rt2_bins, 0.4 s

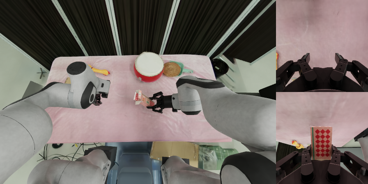R 372 -59 126, 2 85 -53, -100 2 1, 44. L 379 247 157, 0 0 -100, -100 2 0, 68. Camera 154 6 857, 37 2 -93, 8 -100 1

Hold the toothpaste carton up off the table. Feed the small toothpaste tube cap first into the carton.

0 128 128 131 159 128 129 242 128 128 128 128 128 128 50
